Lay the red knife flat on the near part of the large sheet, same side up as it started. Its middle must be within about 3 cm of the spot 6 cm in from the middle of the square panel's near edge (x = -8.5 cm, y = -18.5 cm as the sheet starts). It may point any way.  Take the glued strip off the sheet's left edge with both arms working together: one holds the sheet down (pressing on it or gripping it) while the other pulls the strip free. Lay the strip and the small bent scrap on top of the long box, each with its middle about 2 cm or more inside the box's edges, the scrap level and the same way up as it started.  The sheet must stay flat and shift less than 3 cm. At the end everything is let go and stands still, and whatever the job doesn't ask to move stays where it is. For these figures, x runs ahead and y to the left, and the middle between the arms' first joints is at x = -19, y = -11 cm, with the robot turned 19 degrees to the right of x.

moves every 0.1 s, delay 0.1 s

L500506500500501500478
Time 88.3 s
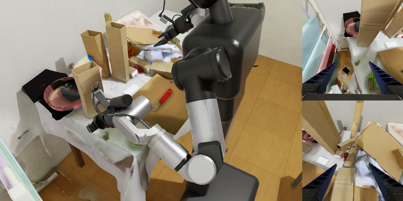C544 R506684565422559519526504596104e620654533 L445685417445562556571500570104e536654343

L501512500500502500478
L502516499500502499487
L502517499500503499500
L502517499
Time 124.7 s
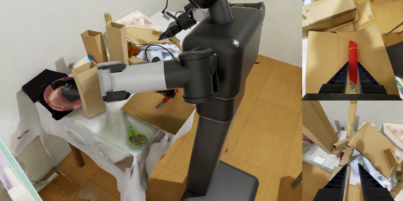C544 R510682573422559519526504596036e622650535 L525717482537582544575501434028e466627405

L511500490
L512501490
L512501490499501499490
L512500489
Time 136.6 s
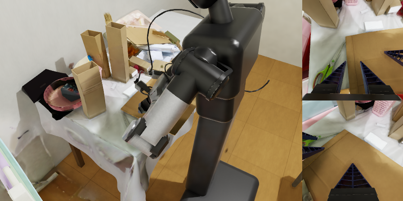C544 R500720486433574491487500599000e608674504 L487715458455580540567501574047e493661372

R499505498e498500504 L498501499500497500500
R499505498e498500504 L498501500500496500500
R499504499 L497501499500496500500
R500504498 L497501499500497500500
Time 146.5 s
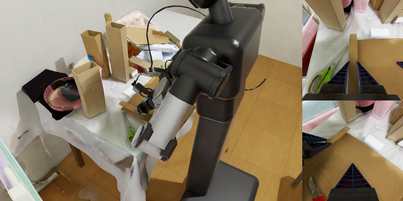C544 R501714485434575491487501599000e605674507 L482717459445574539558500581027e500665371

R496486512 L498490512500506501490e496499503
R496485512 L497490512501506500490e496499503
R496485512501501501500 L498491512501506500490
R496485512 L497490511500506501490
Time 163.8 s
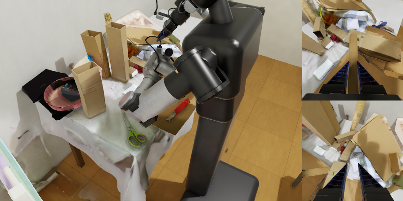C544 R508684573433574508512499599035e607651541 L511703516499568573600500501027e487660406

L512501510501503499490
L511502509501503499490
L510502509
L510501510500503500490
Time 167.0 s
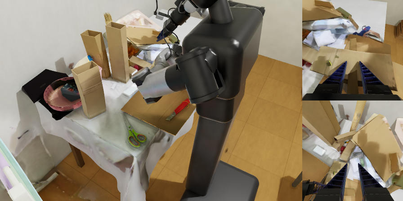C544 R508684573433574508512499599035e607651541 L536712543516564575598500479043e496654433

hold
hold
hold
L500495496
L498490494
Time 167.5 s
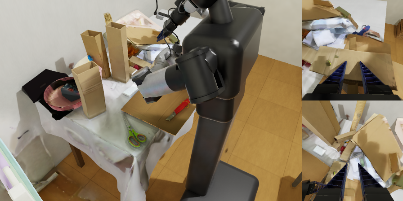C544 R508684573433574508512499599035e607651541 L536712543516565575598500479044e495654434

L497487494
L497486494
L498485493e487490498
L498485494e487489498
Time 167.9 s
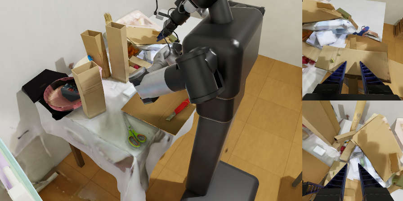C544 R508684573433574508512499599035e607651541 L535708540516565574598500479044e492653432

L498488494
L497490493
L495490491
L494489490
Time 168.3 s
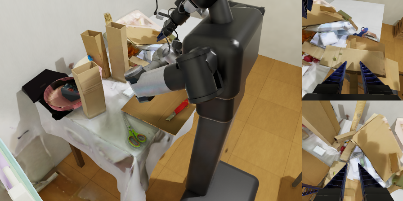C544 R508684573433574508512499599035e607651541 L533704537516565574598500478044e488650430

L495489490
L495489490
L495490491
L495492492
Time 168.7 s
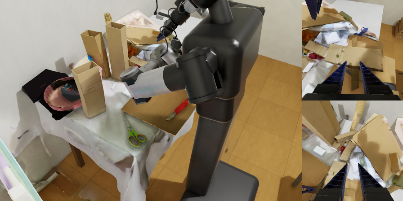C544 R508684573433574508512499599035e607651541 L531700532516565574598500478044e485648427

L496493493e491492495
L497494494e492492496
L498495494
L498496494
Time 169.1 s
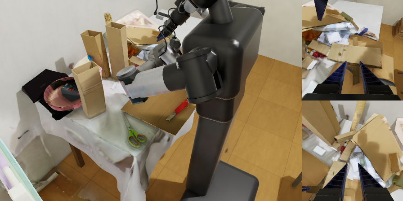C544 R508684573433574508512499599035e607651541 L530697530516565575598500479044e482646425

L497497495
L498497496
L498497496
L498497496
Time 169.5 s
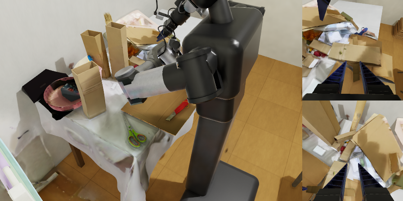C544 R508684573433574508512499599035e607651541 L529696528516565574598500478044e480646423

L497497497
L497497497
L497497496
L498497496
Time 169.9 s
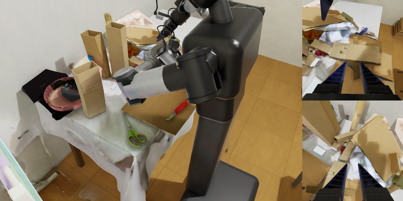C544 R508684573433574508512499599035e607651541 L528696526516565574598500478044e479645422

L498497496
L498497496
L498497496
L498497497
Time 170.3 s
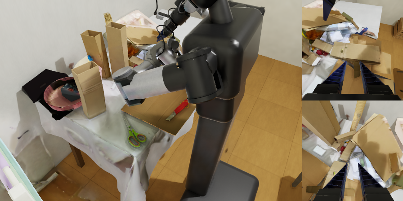C544 R508684573433574508512499599035e607651541 L527695525516565575598500478044e478644420

L499498498
hold
hold
hold
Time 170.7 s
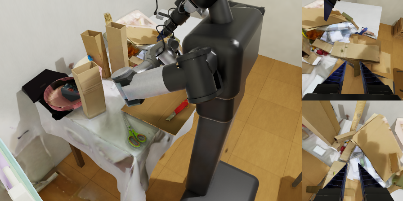C544 R508684573433574508512499599035e607651541 L527694524517565574598500478044e478644420

hold
hold
hold
hold
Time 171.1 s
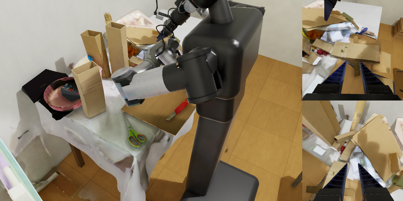C544 R508684573433574508512499599035e607651541 L527694524516565574598500478044e478644420

hold
hold
hold
hold
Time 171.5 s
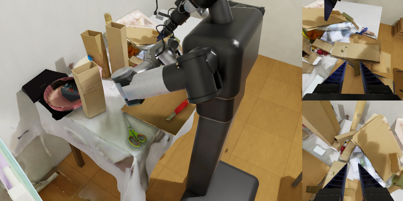C544 R508684573433574508512499599035e607651541 L527694524516565574598500478044e478644420

hold
hold
hold
hold
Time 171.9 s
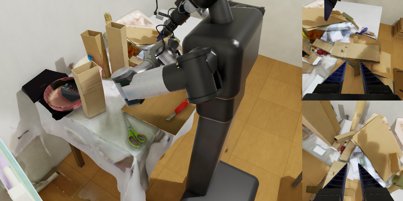C544 R508684573433574508512499599035e607651541 L527694524516565574598500478044e478644420

done
